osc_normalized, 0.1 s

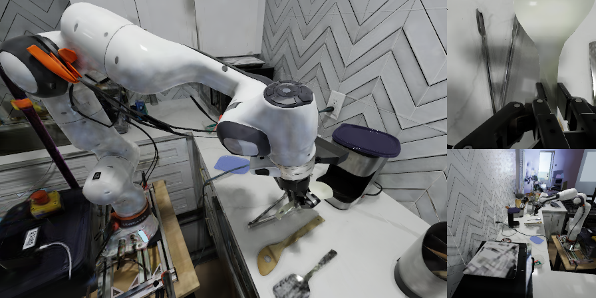R 437 -353 164, 35 3 -94, 6 -100 -1, 18. Camera 115 -564 573, 36 74 -57, 89 -45 -2

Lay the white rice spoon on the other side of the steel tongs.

[-0.002, 0.084, -0.027, 0.009, 0.004, 0.015, 1.00]
